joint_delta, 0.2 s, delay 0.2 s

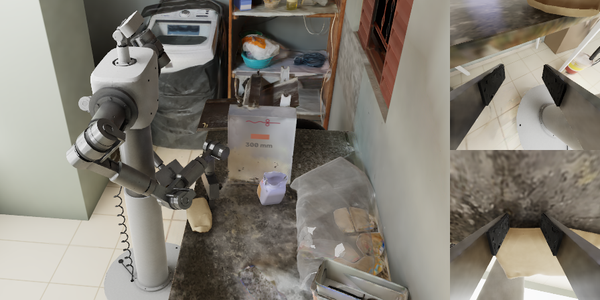R joints 135 -108 -144 -63 27 102 36, 309 28 20, 1 1 -100, 36 -93 0, 44. L joints -30 -106 118 -109 -5 8 48, 171 131 -34, 70 -41 -58, -51 -86 0, 55. Camera 537 -1562 1411, -8 82 -56, 99 10 0

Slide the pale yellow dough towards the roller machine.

R509509538433501588564501 L500500500500500500500501
